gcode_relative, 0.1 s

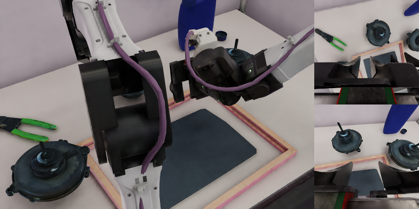R 374 -30 123, 94 -11 -31, -12 -99 1, 89. L 450 176 231, 62 -24 -75, -24 -96 10, 33. Camera -191 418 705, 62 -39 -68, -53 -85 0

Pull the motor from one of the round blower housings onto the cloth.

T1 G91 G1 X17.1 Y17.8 Z-4.0 A-1.0 B-1.9 C-0.7 S88.6
T2 G91 G1 X11.2 Y4.3 Z-1.5 A1.1 B0.6 C-0.3 S31.0
